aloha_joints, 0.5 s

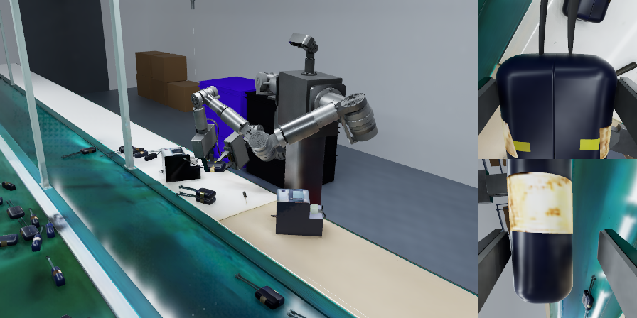R joints 98 -107 -114 -108 3 51 79, 433 49 226, 80 52 -30, -29 -10 -95, 46. L joints -152 -108 143 -66 -56 112 -29, 485 35 232, -18 -12 -98, -61 -76 20, 61. Camera 946 1677 876, -32 -88 -34, -94 34 0
[-2.647, -1.878, 2.497, -1.144, -0.970, 1.948, -0.505, 0.76, 1.706, -1.868, -1.995, -1.888, 0.054, 0.886, 1.383, 0.58]

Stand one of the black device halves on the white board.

[-2.656, -1.870, 2.512, -1.140, -0.979, 1.943, -0.510, 0.60, 1.759, -1.841, -2.029, -1.873, 0.035, 0.893, 1.461, 0.20]
